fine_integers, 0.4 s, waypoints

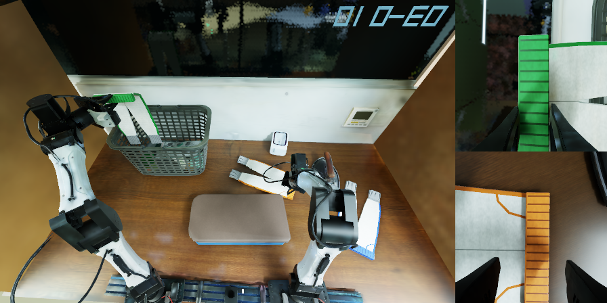R 419 -317 51, 40 -18 -90, -43 -90 -1, 61. L 504 396 472, 89 -45 -4, -7 -4 -100, 27. Camera -63 -19 862, 65 2 -76, 1 -100 -2
41859,-31677,5062,28992,-6592,6786,6087,50392,39618,47204,-10377,15656,-15645,2652

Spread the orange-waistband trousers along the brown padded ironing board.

41844,-32167,2108,29036,-6524,6107,5972,49203,39082,48044,-9960,15813,-15436,0
